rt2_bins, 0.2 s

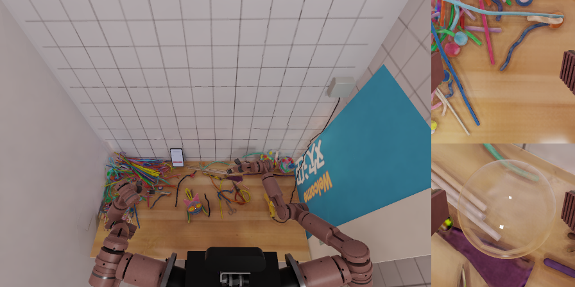R 621 -48 59, 46 26 -85, 47 -88 -1, 81. L 393 455 171, 29 2 -96, 3 -100 -1, 81. Camera -102 39 1364, 57 2 -82, 1 -100 -2

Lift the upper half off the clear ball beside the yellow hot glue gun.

0 130 129 127 128 128 128 2 128 128 128 128 128 128 0
